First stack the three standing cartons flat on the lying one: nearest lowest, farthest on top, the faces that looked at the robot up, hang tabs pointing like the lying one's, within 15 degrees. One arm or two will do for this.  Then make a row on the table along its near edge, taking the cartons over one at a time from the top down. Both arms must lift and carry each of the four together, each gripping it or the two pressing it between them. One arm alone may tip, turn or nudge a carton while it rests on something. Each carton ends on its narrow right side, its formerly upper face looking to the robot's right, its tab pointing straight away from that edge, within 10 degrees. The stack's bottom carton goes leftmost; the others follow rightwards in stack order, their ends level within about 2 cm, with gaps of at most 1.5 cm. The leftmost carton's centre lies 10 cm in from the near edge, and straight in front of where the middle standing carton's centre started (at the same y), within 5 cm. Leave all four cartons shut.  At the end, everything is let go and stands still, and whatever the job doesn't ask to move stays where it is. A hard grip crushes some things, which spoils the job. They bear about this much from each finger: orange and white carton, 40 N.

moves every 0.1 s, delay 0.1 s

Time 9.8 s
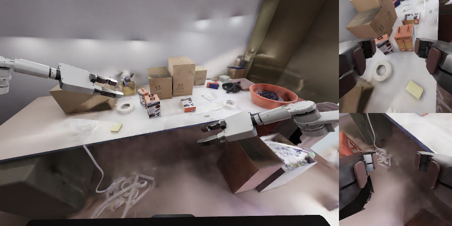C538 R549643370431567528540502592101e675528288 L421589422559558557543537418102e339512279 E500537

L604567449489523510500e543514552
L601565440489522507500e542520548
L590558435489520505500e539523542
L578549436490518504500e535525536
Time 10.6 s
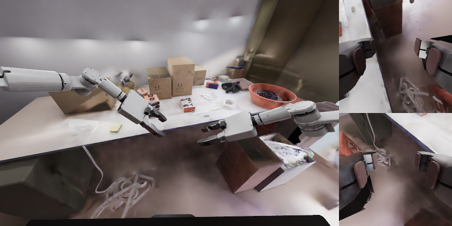C538 R549643370431567528540502592101e675528288 L490631377564576503487515402102e368526312 E500537

L507504491e504503503
L501501498
hold
hold
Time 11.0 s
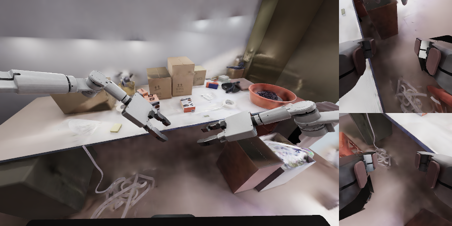C538 R549643370431567528540502592101e675528288 L494633372564577500484513402102e371528314 E500537

hold
B504496502
B507493504
B511489506
B513487507
B514486508
B514486508
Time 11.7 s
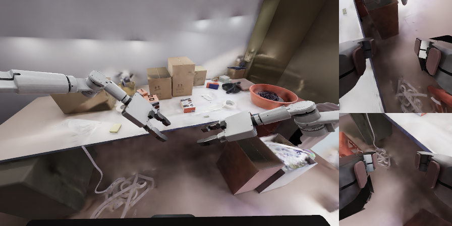C538 R549641369431567528540502591101e674526285 L494632371564577499483513402102e370526313 E500537

B514486508
B514485508
B514485508
B514485508
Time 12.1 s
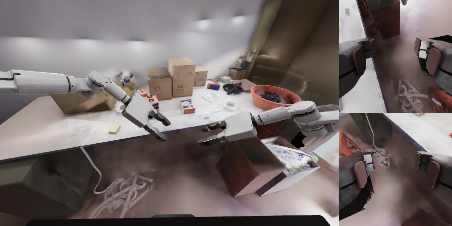C538 R549636369431567528540502591101e674522285 L494627371564577499483513402102e370522313 E500537

B514485509
B514486509
B514486509
B514486508
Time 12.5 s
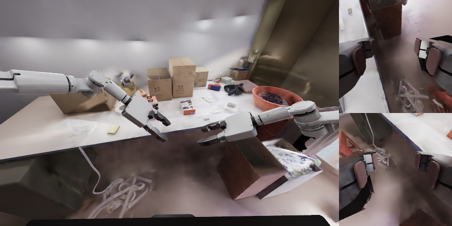C538 R549638373431567528540502592101e675523290 L494629375564577500484513402102e371523316 E500537

B514485508
B515485508
B515485508
B515485509
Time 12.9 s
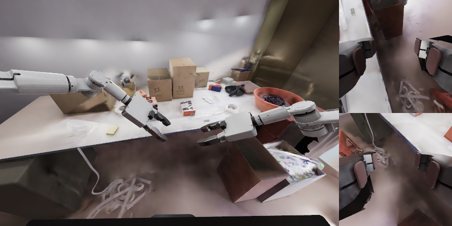C538 R545638373431567528540502592101e671523290 L490628374564577500484513402102e367523315 E500537

B514485509
B514486509
B514486508
B514486508
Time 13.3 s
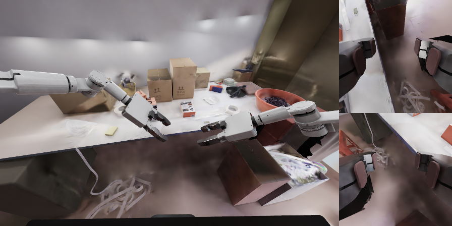C538 R546636370432567529541502591101e670522285 L491627372564577499482513402102e367521316 E500537

B514485508
B514485508
B514485509
B514485509
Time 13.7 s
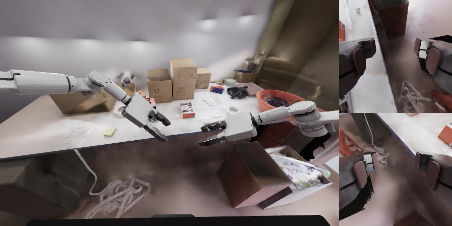C538 R548636375431567527538502592101e675522295 L493627376564577501486513402102e370521315 E500537

B514486509
B514486508
B514486508
B514485508
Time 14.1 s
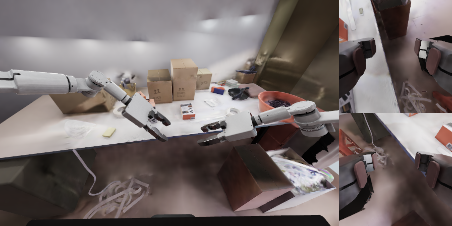C538 R548641371431567527539502592101e675526289 L493632372564577500485513402102e370526313 E500537

B514485508
B514485509
B514485509
B514485508
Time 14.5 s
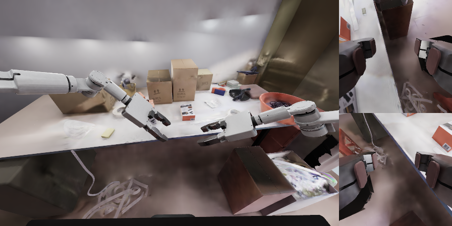C537 R547638372431567527539502592101e673524290 L492629373564577500485513402102e369524312 E500537

B514485508
B514485508
B514486508
B514486509
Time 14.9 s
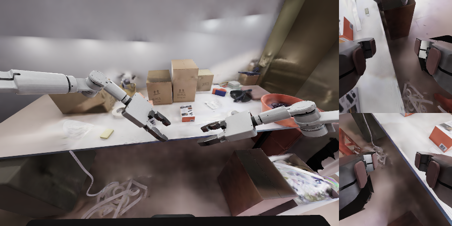C539 R546643368431567528539502592101e672529286 L491634370564577500484513402102e368528311 E500537

B514486509
B514485509
B514485509
B514485508
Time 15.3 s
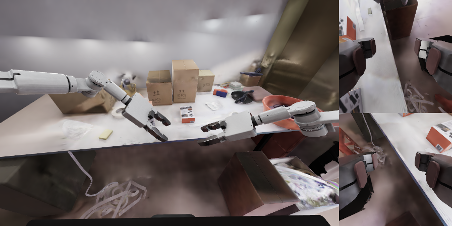C538 R546646369431567528540502592101e672532286 L492637371564577499484513402102e368531313 E500537

B514485508
B514485508
B514485508
B514486509
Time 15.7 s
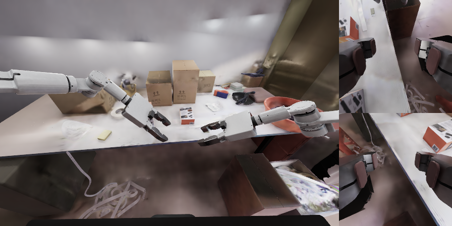C537 R547638371431567528540502592101e672524288 L492629373564577499484513402102e368523315 E500537

B514486509
B514486509
B514485509
B514485508
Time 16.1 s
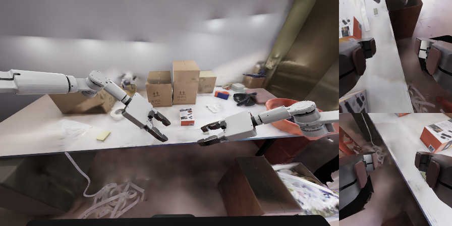C537 R545638372431567527539502592101e671523290 L490629373564577500485513402102e367523314 E500537

B514485508
B514485508
B514485508
B514485508
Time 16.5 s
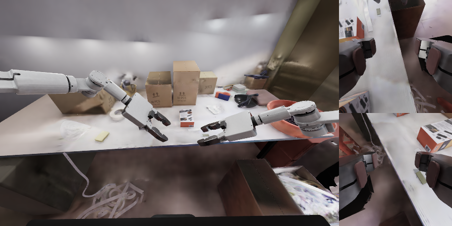C538 R547641369431567528540502592101e672526285 L492631371564577499483513402102e368526313 E500537

B514485509
B514485508
B514486508
B514486509
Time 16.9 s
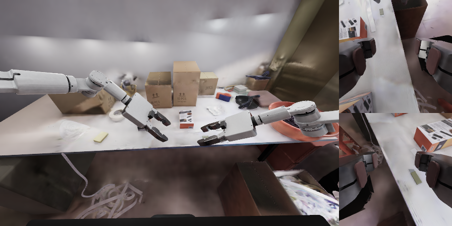C538 R546637367432567529541502591101e670523282 L491628370564577498482513402102e366523313 E500537

B514486509
B514485509
B514485508
B514485508
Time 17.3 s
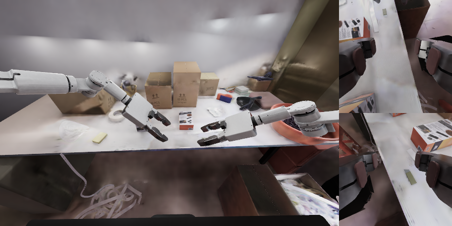C538 R548638372431567528540502592101e674524289 L493629373564577500484513402102e369524315 E500537

B514485508
B514485508
B514485508
B514485509
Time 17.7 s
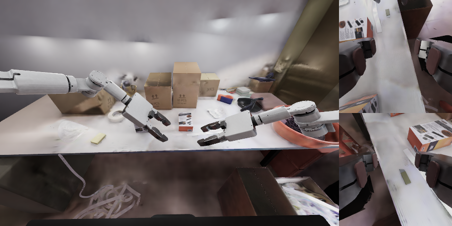C538 R548638370431567527538502592101e675523289 L493628371564577501486513402102e370523310 E500537

B514485509
B514485509
B514486509
B514486508
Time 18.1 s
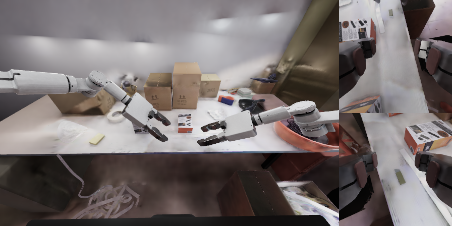C539 R548641369431567528539502592101e674526287 L493631371564577500484513402102e369526312 E500537

B513486508
B513485508
B513485508
B514485508
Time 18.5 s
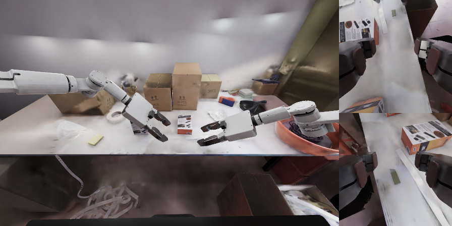C538 R547640370431567527539502592101e674525289 L492630371564577500485513402102e369525312 E500537

B514485509
B514485509
B514485509
B514485509
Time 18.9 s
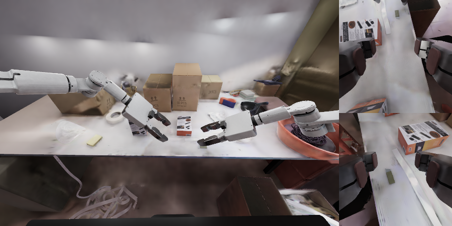C538 R546641368431567528539502592101e672527286 L491632370564577500485513402102e368526310 E500537

B514485508
B514485508
B514485508
B514485508
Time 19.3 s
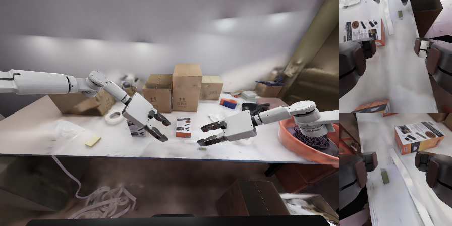C538 R550642371431567528539502592101e676527289 L495633373564577500484513402102e372527313 E500537

B514485508
B514485509
B514485509
B514486509
